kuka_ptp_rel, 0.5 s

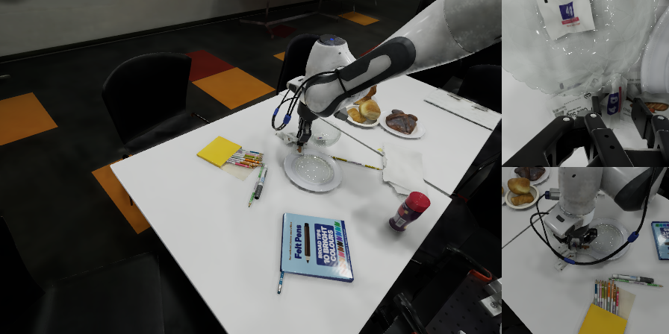R joints -8 51 4 -88 -11 144 -49, 713 -65 34, 7 -6 -100, -76 64 -9, 37. Camera 256 525 603, 54 -45 -71, -57 -82 9

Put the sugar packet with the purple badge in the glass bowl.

GRIP(36.9)
